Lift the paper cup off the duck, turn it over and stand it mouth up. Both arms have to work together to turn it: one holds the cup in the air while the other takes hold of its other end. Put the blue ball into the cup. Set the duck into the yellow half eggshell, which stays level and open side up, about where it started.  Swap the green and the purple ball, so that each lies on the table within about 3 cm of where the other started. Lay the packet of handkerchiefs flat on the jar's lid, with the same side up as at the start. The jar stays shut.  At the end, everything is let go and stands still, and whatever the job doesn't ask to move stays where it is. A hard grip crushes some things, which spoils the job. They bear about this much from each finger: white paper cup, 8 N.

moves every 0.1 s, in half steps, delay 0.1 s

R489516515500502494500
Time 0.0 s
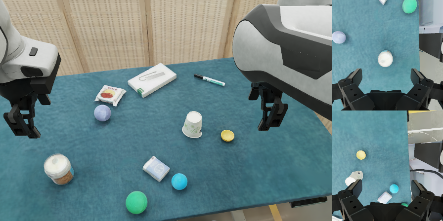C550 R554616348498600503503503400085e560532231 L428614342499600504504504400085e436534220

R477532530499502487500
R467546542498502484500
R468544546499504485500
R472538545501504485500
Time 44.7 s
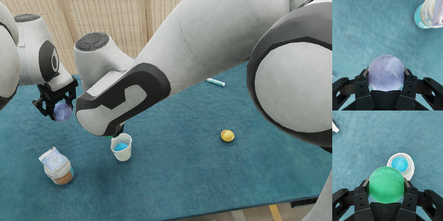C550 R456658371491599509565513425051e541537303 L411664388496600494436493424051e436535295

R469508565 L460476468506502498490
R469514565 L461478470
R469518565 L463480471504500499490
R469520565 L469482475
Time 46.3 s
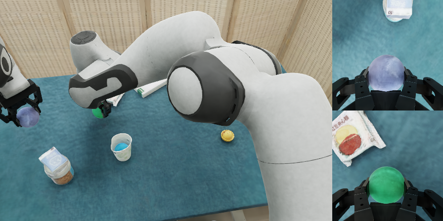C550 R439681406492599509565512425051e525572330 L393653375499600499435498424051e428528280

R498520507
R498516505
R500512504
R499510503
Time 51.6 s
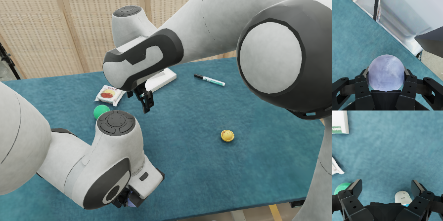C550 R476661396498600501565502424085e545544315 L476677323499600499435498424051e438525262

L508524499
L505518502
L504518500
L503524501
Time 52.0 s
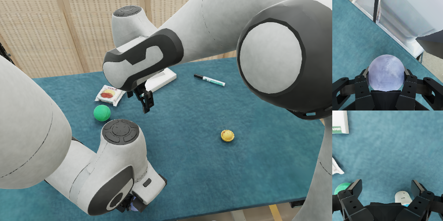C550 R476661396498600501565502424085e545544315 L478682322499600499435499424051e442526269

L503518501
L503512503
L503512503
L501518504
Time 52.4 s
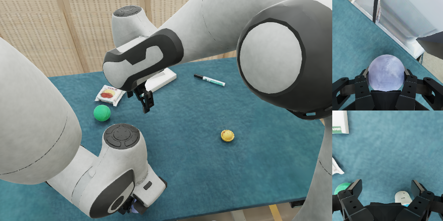C550 R476661396498600501565502424085e545544315 L478685322499600499435499424051e445527273

L501518504
L501510502
L501504502
hold
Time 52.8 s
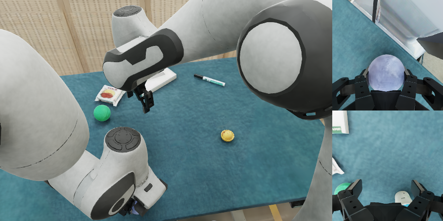C550 R476661396498600501565502424085e545544315 L478687322499600499435499424051e447528276

hold
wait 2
L501502502500500500535
L501502502500500500535
L501500502500500500535
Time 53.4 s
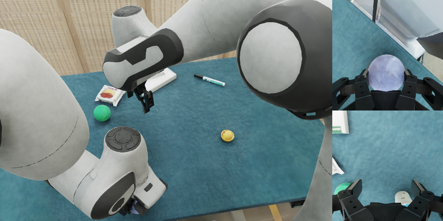C550 R476661396498600501565502424085e545544315 L478687322499600499435499424054e447528276

L500500500500500500528
L500468500500500500519
L499438498500500500511
L497400499
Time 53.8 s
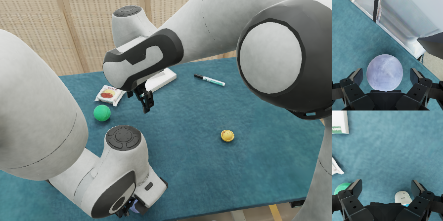C550 R476661396498600501565502424085e545544315 L478684323499600499435499424084e444528272

L496390495
L498406494
L500424494
L502464495
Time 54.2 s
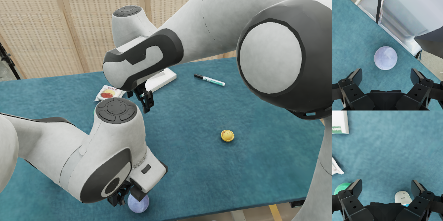C550 R476661396498600501565502424085e545544315 L478664323499600500436499424085e430525249

L503490497
L503504497
L504502499
hold
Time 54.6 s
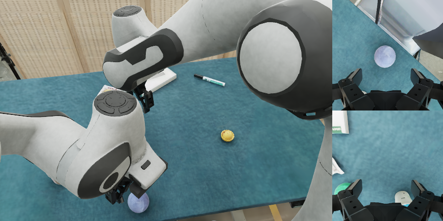C550 R476661396498600501565502424085e545544315 L478661323498600499435498424085e428526245

hold
hold
hold
hold
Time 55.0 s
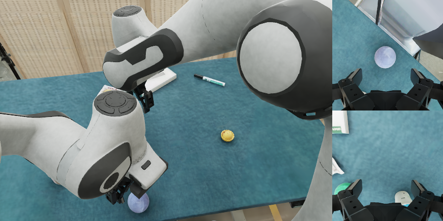C550 R476661396498600501565502424085e545544315 L478661322499600499435499424085e428526245

hold
hold
hold
hold
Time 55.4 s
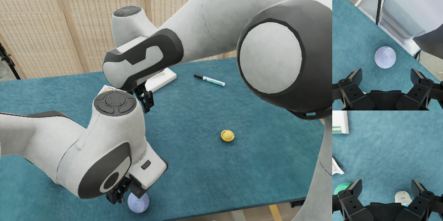C550 R476661396498600501565502424085e545544315 L478661322499600499435499424085e428526245

hold
hold
hold
hold
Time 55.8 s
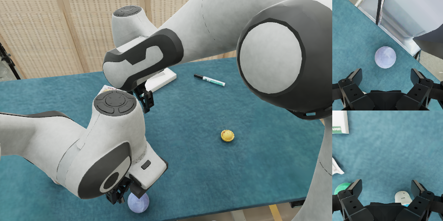C550 R476661396498600501565502424085e545544315 L478661322499600499435499424085e428526245

hold
hold
hold
hold
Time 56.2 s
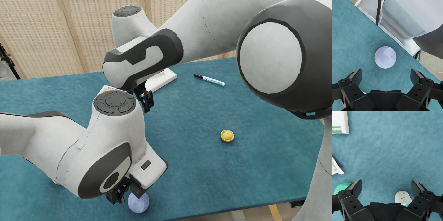C550 R476661396498600501565502424085e545544315 L478661322499600499435499424085e428526245

done
